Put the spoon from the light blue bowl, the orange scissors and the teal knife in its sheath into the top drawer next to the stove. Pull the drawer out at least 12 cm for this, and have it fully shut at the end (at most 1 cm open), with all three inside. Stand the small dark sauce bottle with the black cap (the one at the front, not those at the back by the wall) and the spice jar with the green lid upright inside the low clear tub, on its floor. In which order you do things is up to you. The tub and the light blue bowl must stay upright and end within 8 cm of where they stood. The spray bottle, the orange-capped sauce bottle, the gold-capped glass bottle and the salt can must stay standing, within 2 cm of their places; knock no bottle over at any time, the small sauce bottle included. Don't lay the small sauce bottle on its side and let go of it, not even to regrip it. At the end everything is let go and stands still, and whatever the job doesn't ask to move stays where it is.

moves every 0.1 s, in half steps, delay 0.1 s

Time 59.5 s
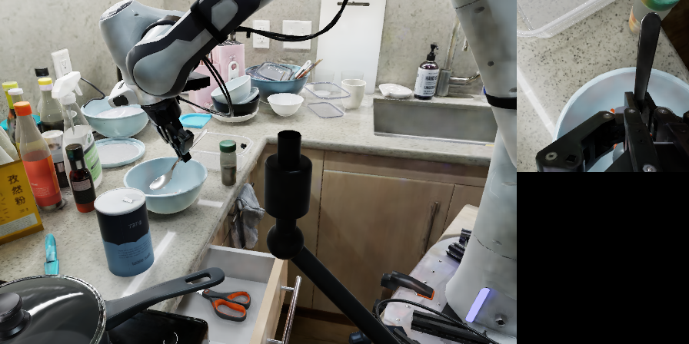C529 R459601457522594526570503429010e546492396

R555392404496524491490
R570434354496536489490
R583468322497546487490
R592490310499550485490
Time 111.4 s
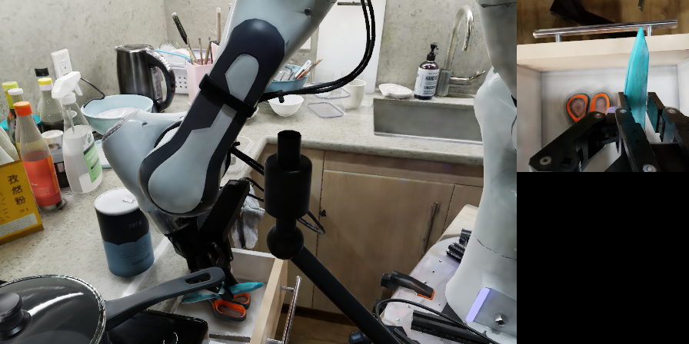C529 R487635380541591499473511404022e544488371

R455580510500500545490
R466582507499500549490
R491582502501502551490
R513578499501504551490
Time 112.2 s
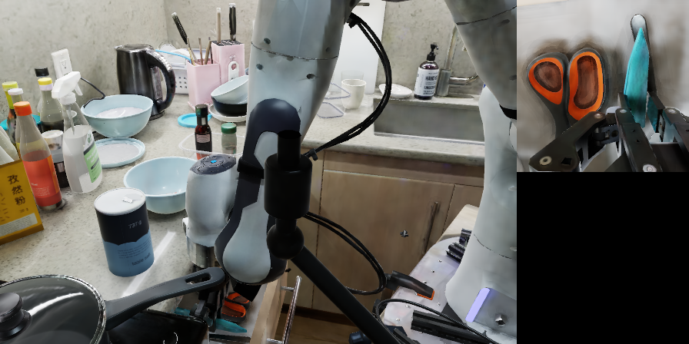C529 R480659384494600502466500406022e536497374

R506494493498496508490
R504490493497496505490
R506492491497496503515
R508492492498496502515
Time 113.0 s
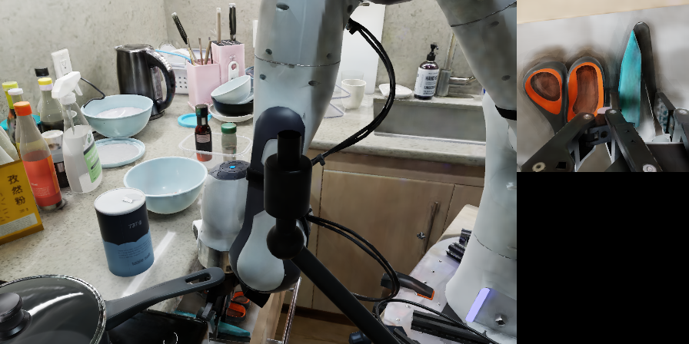C529 R481660383489599501467498406037e536498376

R502494498
R500494498
hold
hold
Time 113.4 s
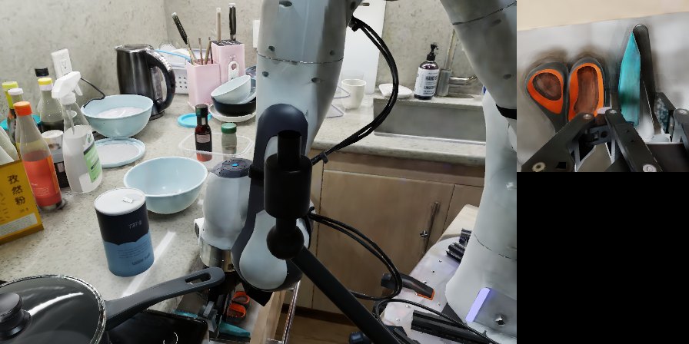C529 R481658383488599501467497406037e536497376

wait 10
R500502502
hold
hold
R499502504
R502476502500498498500
R506450501499498496500
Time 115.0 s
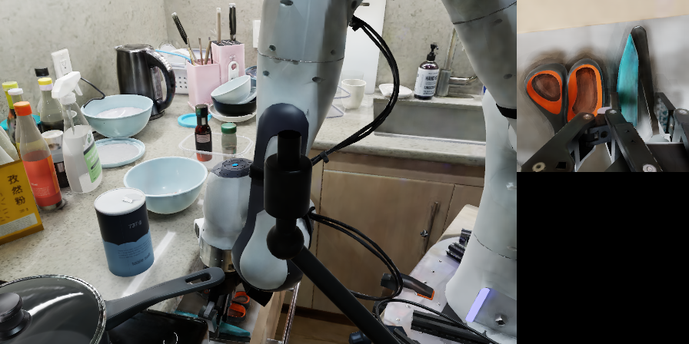C529 R481658383489599501467498406037e537496376

R511402498500496492500
R517360496500494492500
R528326492500492490500
R543308489500490490500
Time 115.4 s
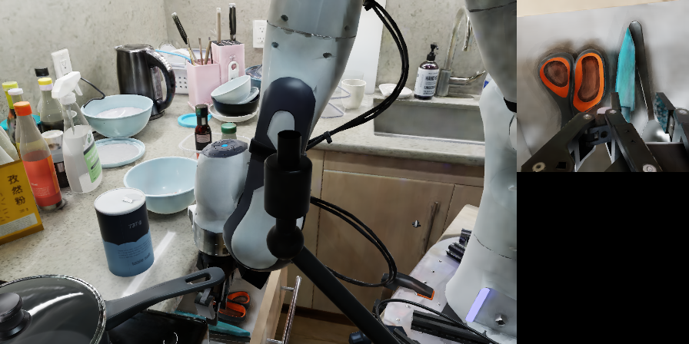C529 R481648383493600501468499405037e545489374

R595340489500492492508
R640380491500494492508
R685438491501494494514
R705478491501494496508
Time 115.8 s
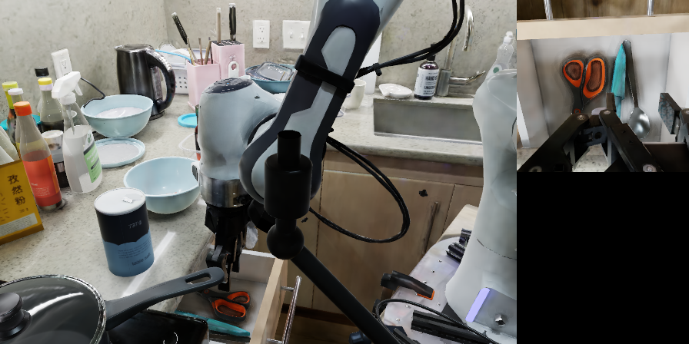C529 R491626381499600500473500404046e566474372

R699518490500494498512
R681544490501496504506
R628584494502496509506
R582616498502498511500
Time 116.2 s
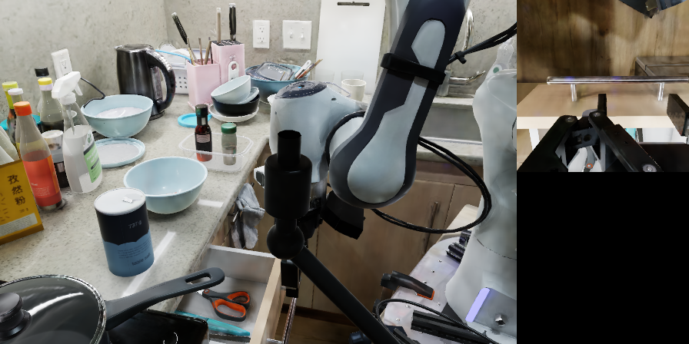C529 R520630380502600500476500403060e578470374

R536638504502498511500
R507656506500498508500e259628550
R476634507
R449608507
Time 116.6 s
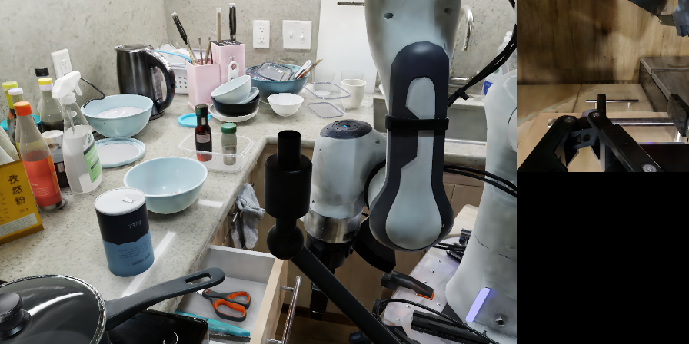C529 R529645380497600502476501403061e561477376

R424568509499498506500
R411538513500498510500
R402518515500496516500
R401510519502496519500
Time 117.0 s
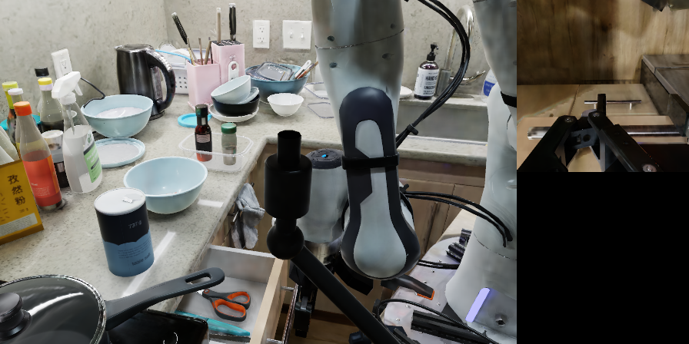C529 R521655382496600502476501403061e546488379

R381506526503498525500
R357506533505498534500
R337506539506500538500
R329506541505500540500
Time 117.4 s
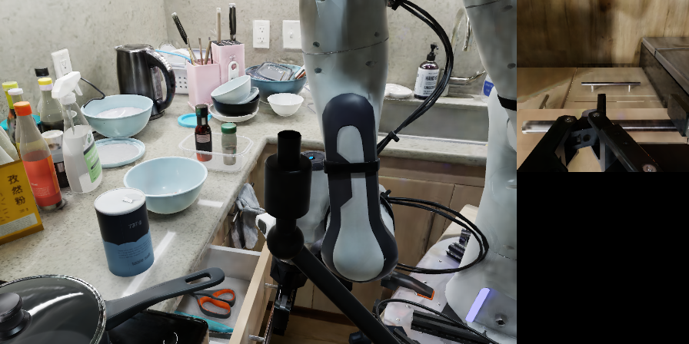C529 R510656384489599503476500403061e542491380

R329506541505498540500
R333506540505498540500
R353506534505498534500
R372504531502498527500
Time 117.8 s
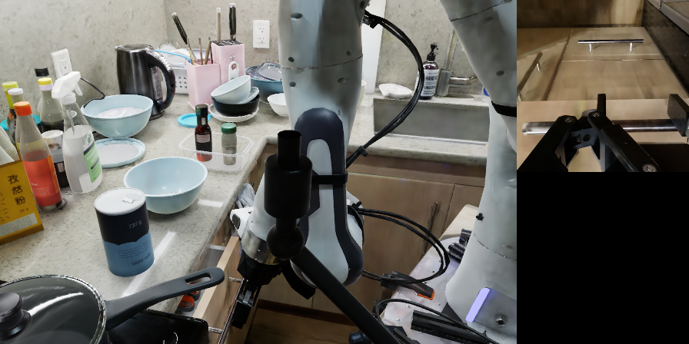C529 R490656389474596506476499403061e537497382

R396504524502496519500
R413502521501496513500
R429502517500496510500
R437502515500496508500
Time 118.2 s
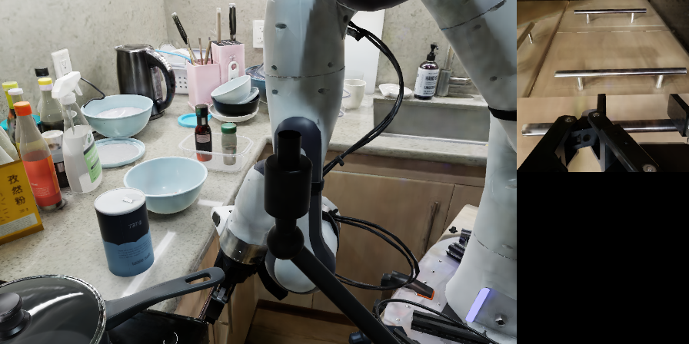C529 R478657392467594507475499403061e534501383

R452502512501496506500
R463500508501496506500
R472500506499496504500
R476500505499496504500
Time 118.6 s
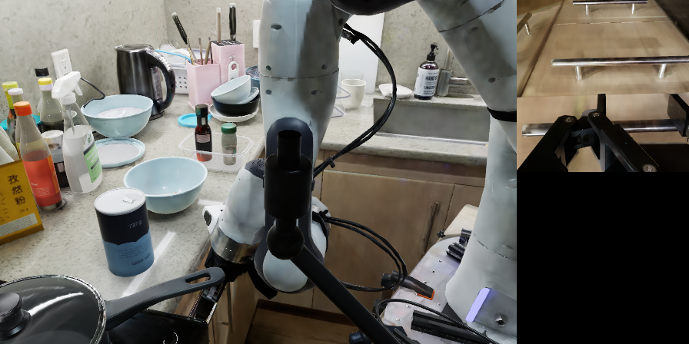C529 R474657393466594507475498403061e533502384

R476500505499496504500
R476500505501496504500
R478500505
R483500504
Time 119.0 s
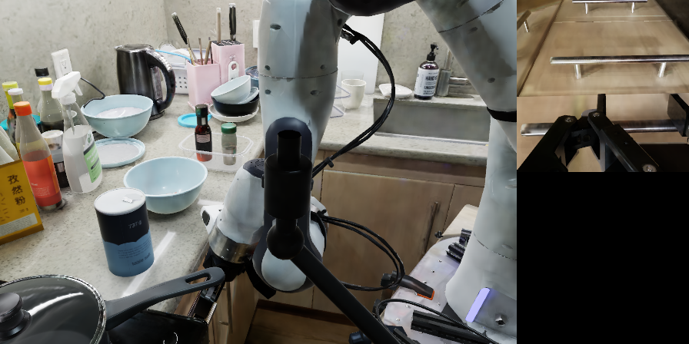C529 R473657393466594507476498403061e533502384

R489500504
R494500501
hold
hold
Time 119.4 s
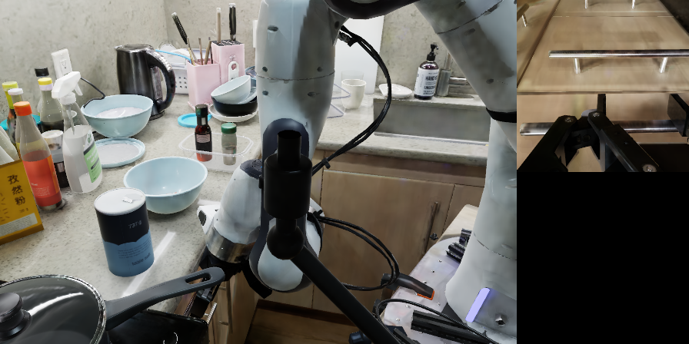C529 R471657393465593507477498403061e533503385

hold
R515480495
R530460493
R558426487499500496500
R585396478496500489500
R613364470495500476513
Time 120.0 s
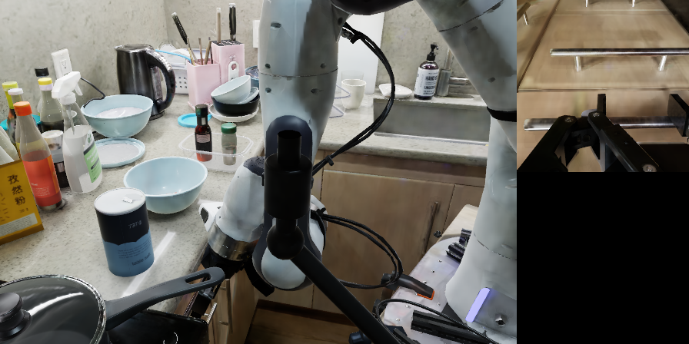C529 R472654393464593507477499403061e536499384

R637344463492500463513
R650336460492502455518
R657334460492502455509
R647354457491504459514
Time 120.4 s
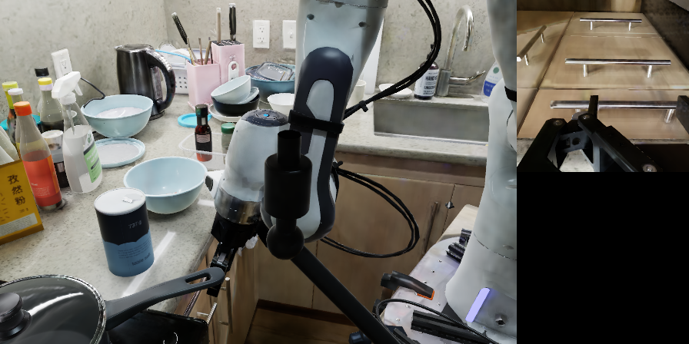C529 R483635392478597505479500402078e555482379

R637378455491506465506
R608424467493506476505
R581464475495506485500
R562492481496506489500
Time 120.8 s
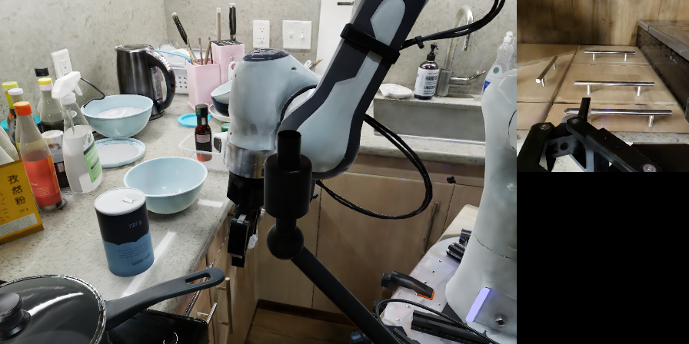C529 R495617388491600502479500402088e579470375

R551508483498506491500
R543510483498506491500
R539508482498504491500
R532504485497504493500
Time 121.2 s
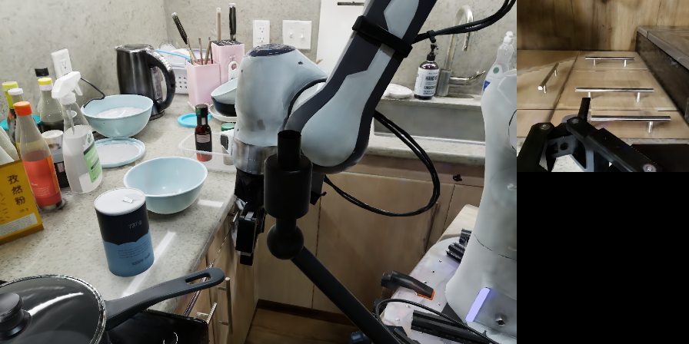C529 R499617387494600502478500402088e583469375

R521498490
R511496496
R504494499
hold
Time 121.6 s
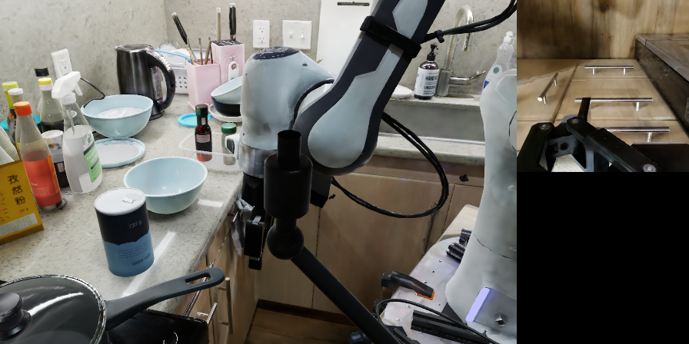C529 R502617386496600501477500403088e584469375

hold
hold
R498504502
R498504502
R498504502
R498504502
R498504502
R498504502
R498504502
R498504502
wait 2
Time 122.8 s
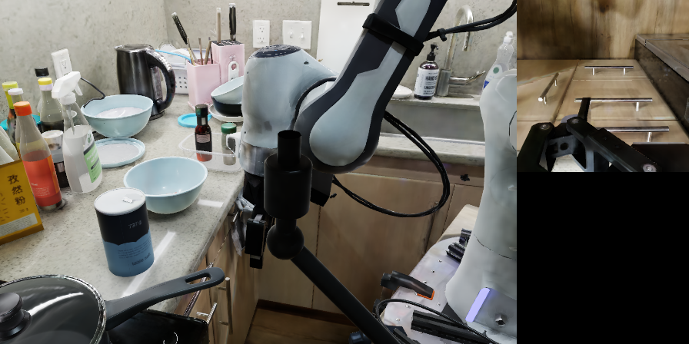C529 R503617386496600501476500403088e585468375

R496500501
R496500501
R494498501
R496498501
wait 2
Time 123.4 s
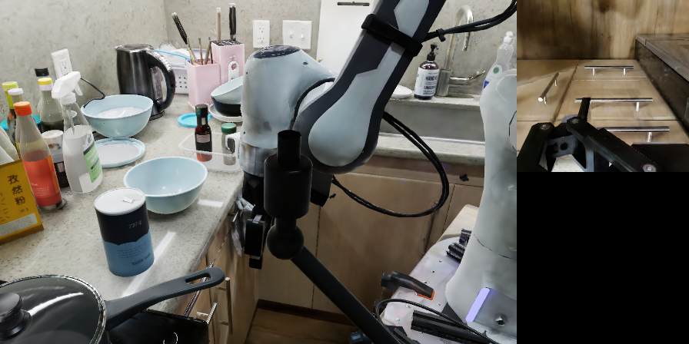C529 R502617386496600501476500403088e585469375

hold
hold
hold
hold
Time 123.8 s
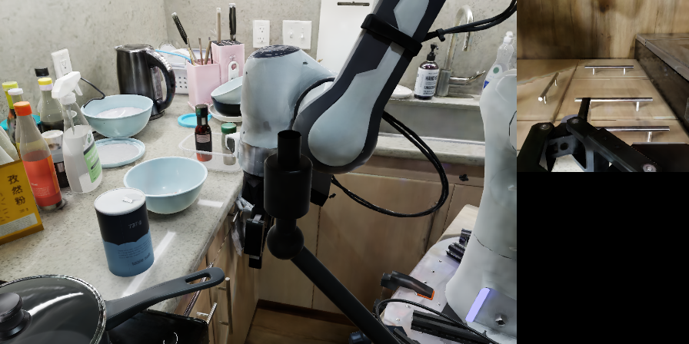C529 R502617386496600501476500403088e585469375

done
